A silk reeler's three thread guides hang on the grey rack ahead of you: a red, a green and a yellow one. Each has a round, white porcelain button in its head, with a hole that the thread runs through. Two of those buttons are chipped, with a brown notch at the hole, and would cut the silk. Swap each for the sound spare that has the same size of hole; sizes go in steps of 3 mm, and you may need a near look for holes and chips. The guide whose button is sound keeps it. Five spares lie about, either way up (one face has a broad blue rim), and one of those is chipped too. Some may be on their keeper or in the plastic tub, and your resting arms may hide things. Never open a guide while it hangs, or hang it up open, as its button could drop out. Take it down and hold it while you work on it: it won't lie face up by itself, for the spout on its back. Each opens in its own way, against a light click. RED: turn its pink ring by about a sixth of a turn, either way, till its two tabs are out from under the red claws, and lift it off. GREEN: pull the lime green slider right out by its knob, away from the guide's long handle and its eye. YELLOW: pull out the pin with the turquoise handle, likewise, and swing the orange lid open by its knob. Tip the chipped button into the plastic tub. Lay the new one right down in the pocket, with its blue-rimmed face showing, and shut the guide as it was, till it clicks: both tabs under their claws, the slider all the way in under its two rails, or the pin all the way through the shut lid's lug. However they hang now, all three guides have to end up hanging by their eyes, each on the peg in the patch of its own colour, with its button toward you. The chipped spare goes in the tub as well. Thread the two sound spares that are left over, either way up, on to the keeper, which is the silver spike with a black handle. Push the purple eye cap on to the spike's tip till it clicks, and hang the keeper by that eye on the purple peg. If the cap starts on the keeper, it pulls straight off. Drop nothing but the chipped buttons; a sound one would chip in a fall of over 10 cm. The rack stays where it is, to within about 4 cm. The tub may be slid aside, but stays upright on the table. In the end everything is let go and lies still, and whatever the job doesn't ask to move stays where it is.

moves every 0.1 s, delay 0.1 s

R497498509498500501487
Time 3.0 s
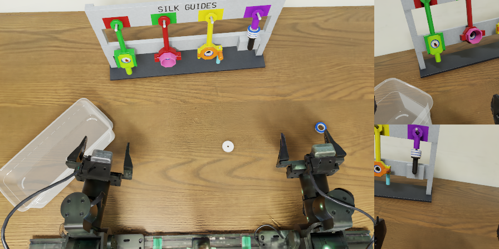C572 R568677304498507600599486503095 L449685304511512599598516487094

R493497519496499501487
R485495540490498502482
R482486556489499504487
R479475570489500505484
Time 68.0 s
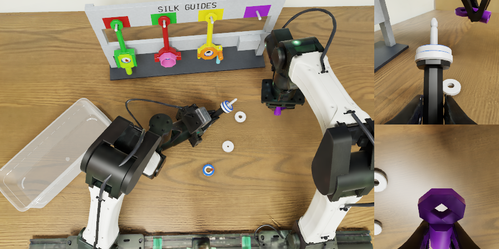C572 R561699331515599496595484473017 L519709329586516548548504413015

R469460529534557493490 L502511503496499501490
R463467526532553494490 L503509502497499500490
R461473525530550495490 L503509502
R467487519524540496490 L502508501
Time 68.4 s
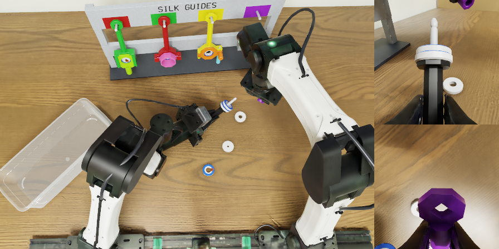C572 R547692338524596514571493429017 L519711330585517549549503413015

R474501512517532496490 L501504500
R485504506511521497490
R491500505509514498490
R497494505508508499490
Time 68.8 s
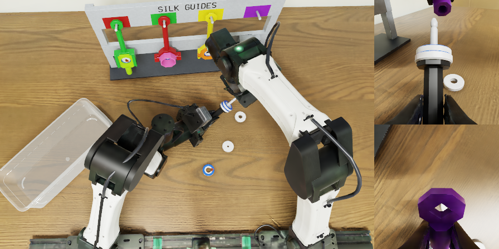C572 R539696338530594516553497415017 L519712330585518550550502413015

R500492505506505499490
R501493505505503499490
R501493504504502499490
R501493504504501498490
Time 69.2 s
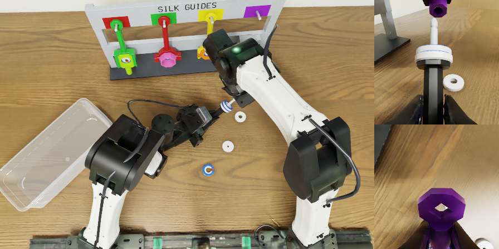C572 R539696339531594517549500413017 L519712330585518550550502413015

R501493503504501498490
R500493503503501499490
R500494502
R499494502
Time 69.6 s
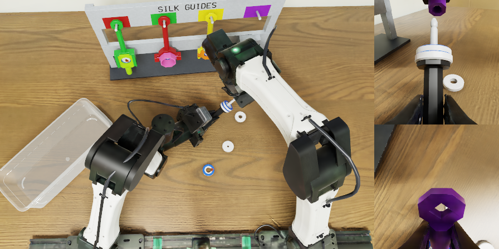C572 R539695339533593518548500412017 L519712330585518550550502413015

R499495502
R499495502
R499495502
R499495502
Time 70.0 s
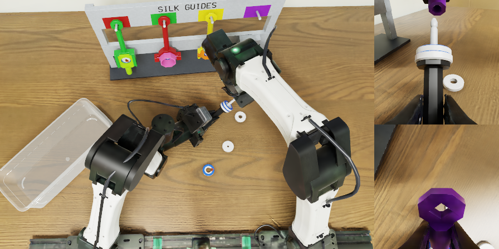C572 R539695340533593519548501412017 L519712330585518550550502413015

R499496501
R500498500
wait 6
R497501498501500498490
R494503497502500496490
R493504495502500495490
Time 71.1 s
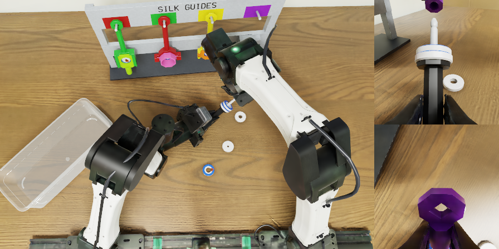C572 R538694340533592520548502412017 L519712330585518550550502413015

R494507495502501495490
R499507496501502496490
R503508497500502496490
R504509497499502497490
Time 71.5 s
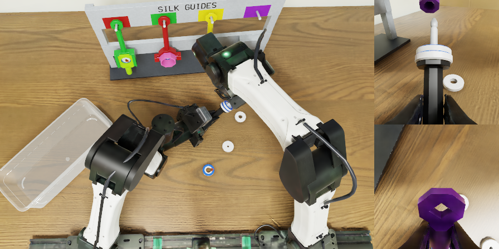C572 R536694339535591523549503413017 L519712330585518550550502413015

R504509497499501497490
R501511496499501498490
R499513494498501498490
R499512494498501498490
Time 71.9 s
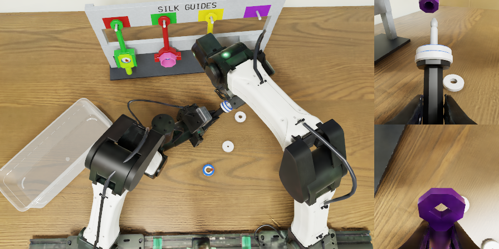C572 R535694339536590524548504412017 L519712330585518550550502413015

R500511495498501498490
R503511496498501498490
R503511496497500498490
R503511496497500498490
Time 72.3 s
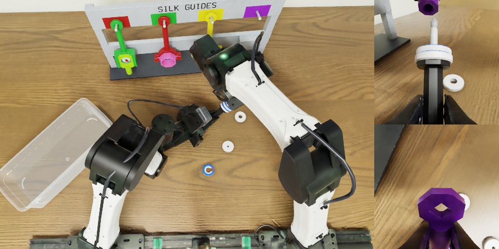C572 R535694339536590524548504412017 L519712330585518550550502413015

R503511496497500498490
R502510497
R501507498
R500506499
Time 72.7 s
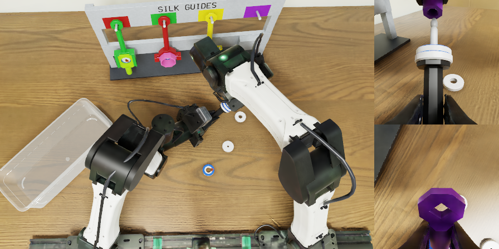C572 R535695338537590523548503412017 L519712330585518550550502413015

R500506499
R500506499
R500505499
R499504499
R499503499
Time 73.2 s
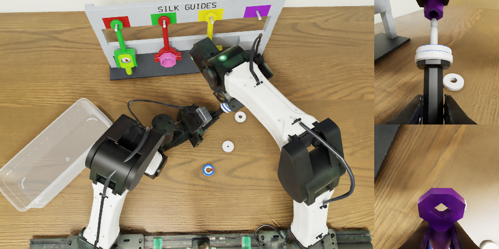C572 R536696338538590523548502412017 L519713330585518549550502413015

R499503499
R499502499
R499502499
R499502499
R499502499
R499502499
R499502499
R499502499
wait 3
R504498502
R509494504500501500490
R508494504
R506494503
R506492505
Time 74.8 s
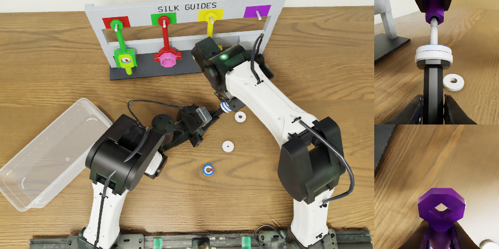C572 R536698338536591520547500412017 L519712330585518549550502413015

R509490506503500498490
R510489506503500498490
R510489506503500497490
R510489506503500497490
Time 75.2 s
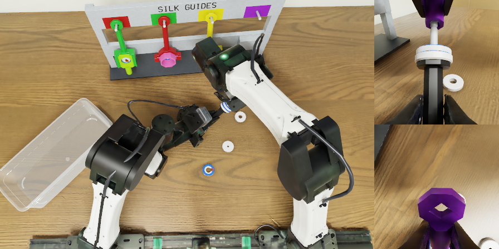C572 R536698338535592519547500412017 L519712330585518549550502413015

R509488506504500497490
R506490505504500497490
R503492504504499497490
R502493503504499497490
R501494502504499497490
R502493502503500497490
R503492502503500497490
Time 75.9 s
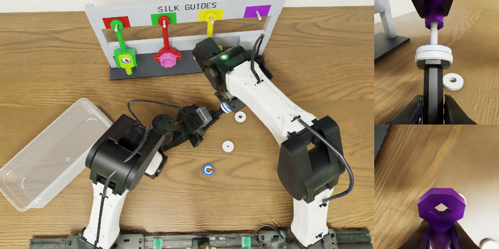C572 R536699338535592519547500412017 L519713330585518549550502413015

R503492503504500497490
R503492503504500497490
R503492502503500497490
R503492502503500497490
R503492503503500497490
R502492503503500497490
R502493503503500498490
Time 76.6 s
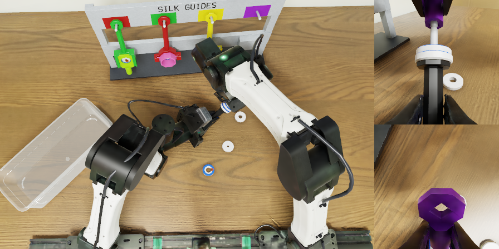C572 R536698338537591520548500412017 L519713330585518549550502413015

R501494502
R499495501
R498495501
R498496501
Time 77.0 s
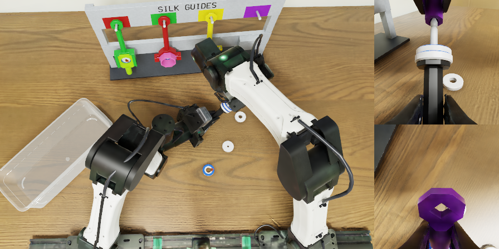C572 R537698339539590521548500412017 L519713330585518549550502413015

R498496501
R498496501
R498496500
R498496501
R498496501
R498496501
R498497500
R498498500
R498499500
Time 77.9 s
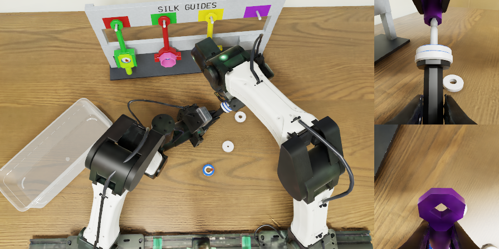C572 R537697339538590522548501412017 L519712330585518549550502413015

hold
hold
hold
R499499498501499498490
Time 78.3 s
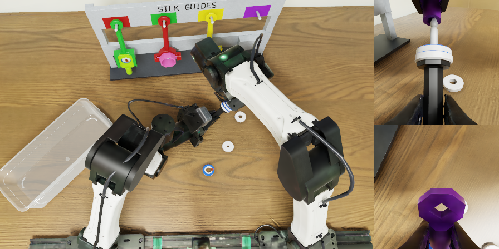C572 R536697339538590522548502412017 L519712330585518549550502413015

R498499497501499496490
R499499497501499496490
R500501499501499497490
R500502499 L500502500
R501502499 L500502500
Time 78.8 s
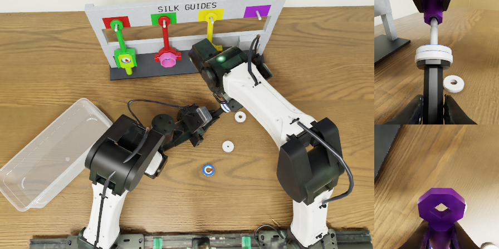C572 R536696338540589523548502412017 L519712330585517550550502413015

R501502499 L500502500
R501502498 L500502499
R501502498
R501502498 L500502499
R501502497
R501503497
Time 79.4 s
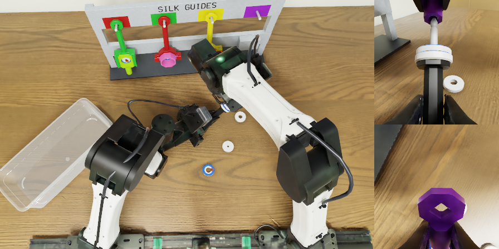C572 R536696338540588524549501413017 L519712330585517550550502413015

R501503498
R501502498
R500502499
hold
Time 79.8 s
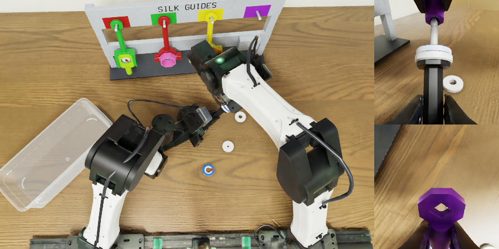C572 R536696338541588524549501413017 L520712330585517549550502413015

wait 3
R497504498500501501490
R494507497
R492509496
R490509496500501502490
R486513493498501504490 L502494503502500499490
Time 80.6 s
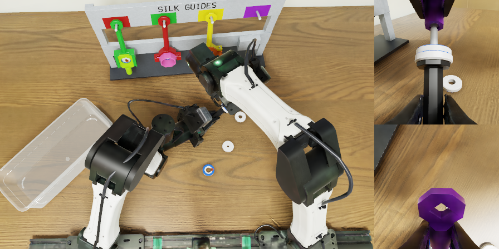C572 R535698337541588524549501413017 L520712329586517549549502413015

R482516490495500506490 L505487504504501498490
R477520486492499508490 L507480505506501497490
R479518487493499507490 L506480506506501497490
R480517489493499507490 L506481506506501497490
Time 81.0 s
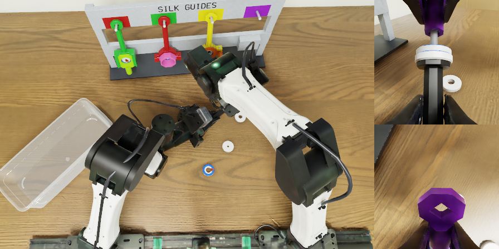C572 R534699336540589523548501412017 L520712329586517548548502413015

R483515491494499506490 L506482506505501497490
R483515491494499505490 L506482506505500497490
R482515491494499505490 L505482506505500497490
R482515491494499506490 L505482506505500497490
R483515491494498505490 L506483506505501497490
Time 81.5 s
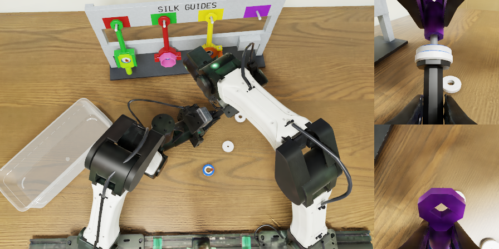C572 R534699336540589523548502412017 L520712329586517548549502413015

R483515491494498505490 L506483506505501497490
R490508495497499503490 L504490503503500498490
R497502499500500500490 L502497501501500500490
R499499501501500499490 L501500500500500500490
R502497503502500498490 L501503498499500500490
R501497502 L501503498
R501498502 L501503498
R501498502 L501503498499500500531
R501498502 L501503498499501500531
R501498502 L501503498499501500522
